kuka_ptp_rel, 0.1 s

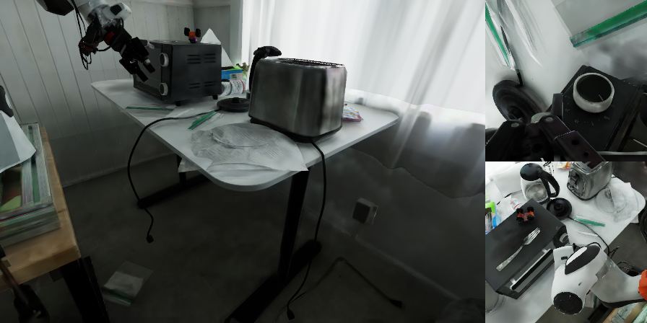R joints 29 1 12 -146 -60 133 75, 403 199 110, 43 -44 -79, -13 84 -53, 64. Camera 119 -658 250, 56 67 -48, 78 -63 3

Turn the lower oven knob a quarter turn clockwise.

END
